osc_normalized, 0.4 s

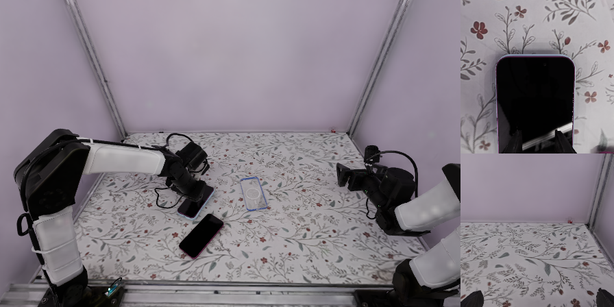R 375 -395 131, 99 7 -12, 7 -100 -1, 94. L 321 142 38, 31 -17 -94, -43 -90 2, 31. Camera -175 4 651, 76 2 -65, 2 -100 -2

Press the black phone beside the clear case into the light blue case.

[0.000, 0.000, 0.000, 0.000, 0.000, 0.000, -0.99, 0.002, 0.000, -0.001, 0.007, -0.006, 0.001, 0.36]
